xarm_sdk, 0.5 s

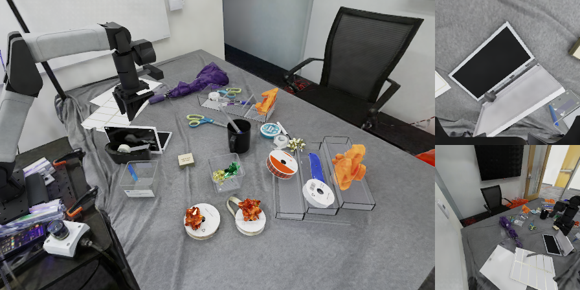R 388 16 167, -4 -3 -100, 10 -99 3, 56. Camera 269 -727 623, 40 63 -67, 81 -58 -6
arm.set_servo_cartesian([388.1, 16.3, 167.0, 178.5, 2.6, 5.9])
arm.set_gripper_position(640)

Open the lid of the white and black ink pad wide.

arm.set_servo_cartesian([384.3, 12.5, 135.8, 176.2, 2.0, -32.6])
arm.set_gripper_position(502)
